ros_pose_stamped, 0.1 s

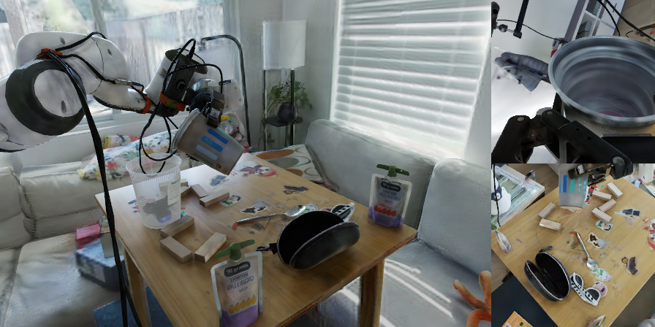R 494 39 194, -65 -73 -22, -22 46 -86, 83. Camera 128 -458 398, 64 66 -38, 71 -70 -3
pose: {position: {x: 0.4938, y: 0.0389, z: 0.1940}, orientation: {x: -0.093, y: -0.777, z: 0.511, w: 0.355}}
gripper: {position: 0.0829}

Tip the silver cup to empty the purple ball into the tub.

pose: {position: {x: 0.4819, y: 0.0508, z: 0.2067}, orientation: {x: -0.157, y: -0.730, z: 0.591, w: 0.305}}
gripper: {position: 0.0833}
